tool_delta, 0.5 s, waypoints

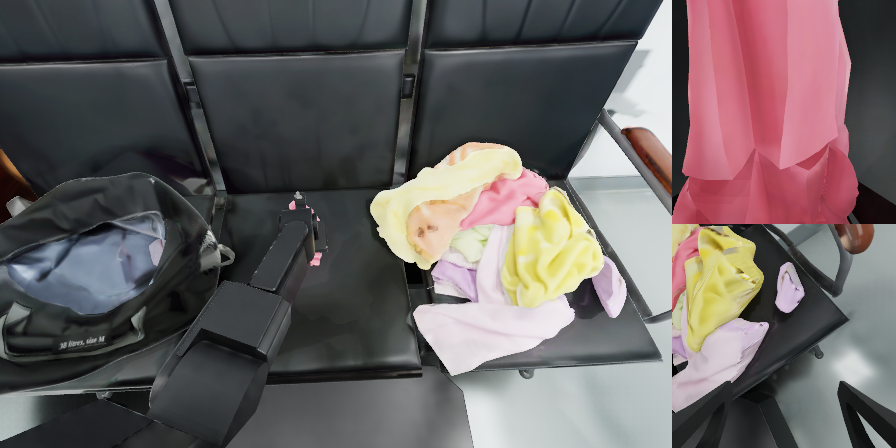R 527 461 2, 19 73 65, 85 20 -48, 82. L -77 671 333, 0 98 19, 100 -1 10, 62. Base. Camera 695, 0 86 51, 100 0 0

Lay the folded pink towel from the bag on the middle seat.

R500500500500500500501 L501496501501500500461 B500500500
